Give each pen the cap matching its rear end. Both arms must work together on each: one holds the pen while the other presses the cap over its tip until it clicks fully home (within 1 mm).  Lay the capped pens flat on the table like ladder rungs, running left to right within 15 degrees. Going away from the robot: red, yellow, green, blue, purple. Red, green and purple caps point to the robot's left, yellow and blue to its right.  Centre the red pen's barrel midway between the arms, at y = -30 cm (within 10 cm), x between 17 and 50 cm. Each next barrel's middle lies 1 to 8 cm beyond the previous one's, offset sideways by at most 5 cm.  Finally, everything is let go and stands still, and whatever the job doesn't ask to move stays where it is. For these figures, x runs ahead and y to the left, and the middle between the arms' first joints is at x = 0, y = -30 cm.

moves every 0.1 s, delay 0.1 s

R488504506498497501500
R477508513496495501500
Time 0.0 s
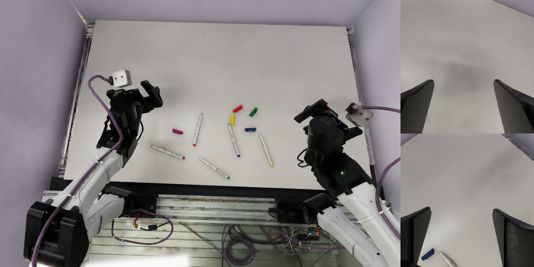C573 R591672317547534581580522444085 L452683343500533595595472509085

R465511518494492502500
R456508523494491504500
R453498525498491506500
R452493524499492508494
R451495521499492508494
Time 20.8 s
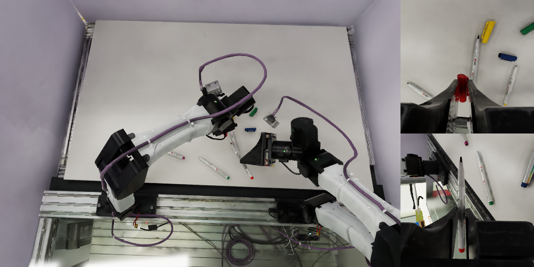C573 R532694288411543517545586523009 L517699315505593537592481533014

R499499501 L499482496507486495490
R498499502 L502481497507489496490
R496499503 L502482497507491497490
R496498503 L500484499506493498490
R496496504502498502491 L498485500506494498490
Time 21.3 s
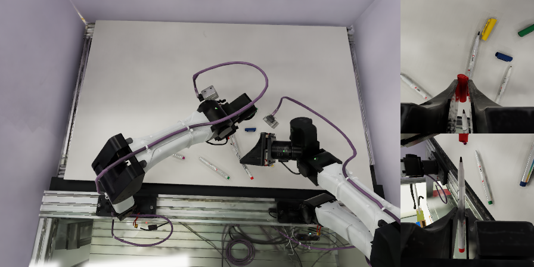C573 R532696288411544516546586521009 L519698312505592540588478541014

R497494504503499502492 L497485503505495499490
R497493504504499502492 L496485503505495499490
R497493504504499503492 L497484504505496499490
R497493504504499503492 L497484504505496499490
R497493503503499502492 L497485503505497499490
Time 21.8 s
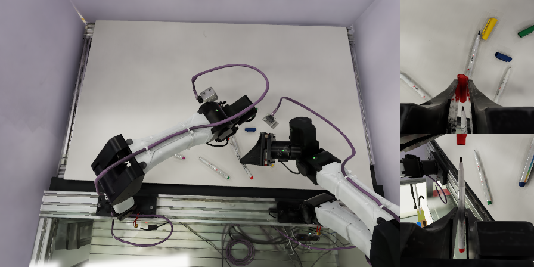C573 R532696289411543516546586521009 L518698312504591540587477543014

R498495502 L498488502504498499490
R498496500 L499493501
R498496500
R498496501 L500502500
R499497501 L501502500
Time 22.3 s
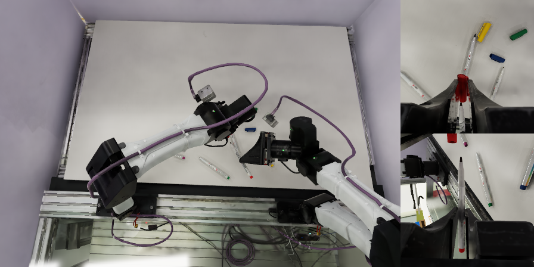C573 R532695289411542516545586523009 L517694312504589545586474544014

R499497501 L501502500
R499497501 L502502500
R499497501 L502502500
L501502500
L501502500
L501502500
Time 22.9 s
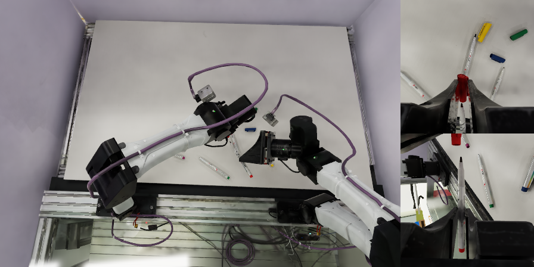C573 R531694289410541516544586524009 L517694312504589545586474544014

L502502500
R501498501 L502502500
R502496503 L501502500
R501496503 L501502500
R500498503 L501502500
R500501503 L501502500
R499503504 L501502500
R500503504 L501502500
